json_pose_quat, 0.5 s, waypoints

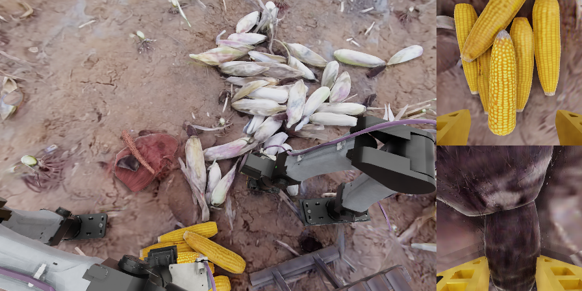R 114 -183 208, 13 8 -99, -23 -97 -11, 31. L -131 84 403, 2 -17 -99, -100 -9 -1, 63. Camera -81 -1 991, 41 -6 -91, -7 -100 4
{"right": {"position": [0.114, -0.183, 0.208], "rotation": [0.046, -0.990, 0.121, -0.061], "gripper": 0.031}, "left": {"position": [-0.131, 0.084, 0.403], "rotation": [0.055, 0.734, -0.673, 0.067], "gripper": 0.063}}

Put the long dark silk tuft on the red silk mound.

{"right": {"position": [0.100, -0.166, 0.329], "rotation": [0.047, -0.989, 0.121, -0.067], "gripper": 0.028}, "left": {"gripper": 0.064}}
